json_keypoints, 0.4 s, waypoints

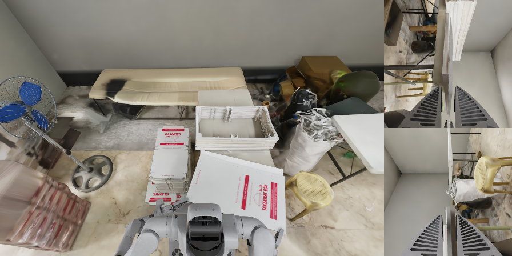R 39 -496 17, 78 -63 0, 0 0 -100, 27. L 225 109 15, 47 -88 -1, 1 -1 100, 27. Camera -115 25 1262, 63 3 -78, 2 -100 -3
{"right": {"points": [-54.8, -420.8, 16.6, 38.6, -496.2, 40.1, 38.7, -496.0, -7.0]}, "left": {"points": [167.9, 215.1, 15.9, 225.0, 109.3, 38.0, 224.7, 109.7, -8.8]}}

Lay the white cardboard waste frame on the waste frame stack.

{"right": {"points": [-51.5, -424.1, 17.3, 41.5, -499.9, 27.4, 41.6, -499.9, 7.4]}, "left": {"points": [170.6, 210.6, 17.7, 227.1, 104.7, 27.7, 227.1, 104.7, 7.7]}}
